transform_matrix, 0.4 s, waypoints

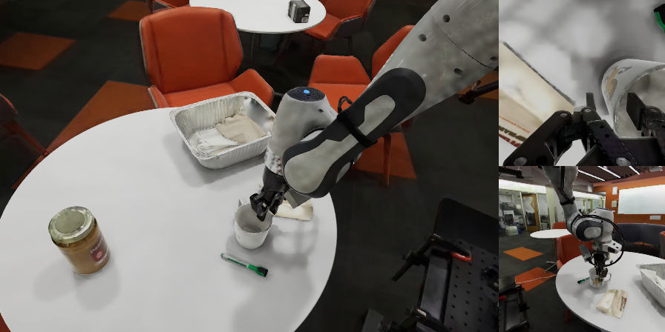R 579 21 77, 4 11 -99, 34 93 12, 39. Camera 424 477 729, 30 -63 -72, -86 -51 8
matrix: -0.940 0.341 0.036 0.579 0.342 0.933 0.115 0.021 0.006 0.120 -0.993 0.077; gripper: 0.039

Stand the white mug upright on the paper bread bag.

matrix: -0.941 0.336 0.039 0.585 0.338 0.934 0.116 0.023 0.003 0.122 -0.992 0.069
